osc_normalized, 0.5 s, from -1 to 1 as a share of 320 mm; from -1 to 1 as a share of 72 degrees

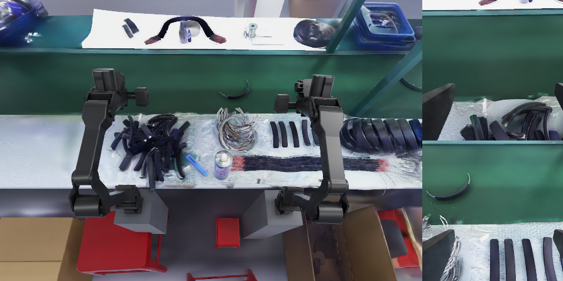R 331 -311 279, 74 1 -67, 2 -100 0, 86. L 355 308 279, 78 1 -63, 1 -100 -1, 86. Camera -190 6 963, 46 -1 -89, 1 -100 2

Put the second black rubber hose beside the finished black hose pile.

done
